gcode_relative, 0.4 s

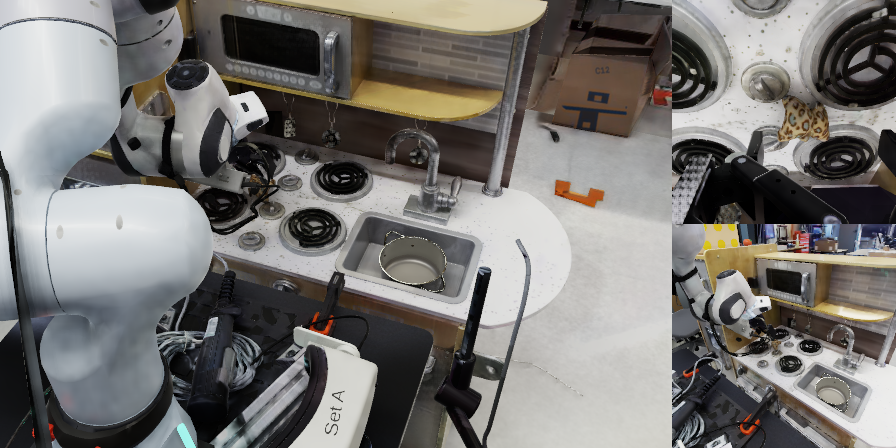R 626 183 90, 42 1 -91, -3 100 0, 84. Camera -326 -386 974, 68 27 -68, 37 -93 0

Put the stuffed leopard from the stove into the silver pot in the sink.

G91 G1 X23.7 Y-0.9 Z-7.4 A0.9 B-2.7 C-1.4 S84.2
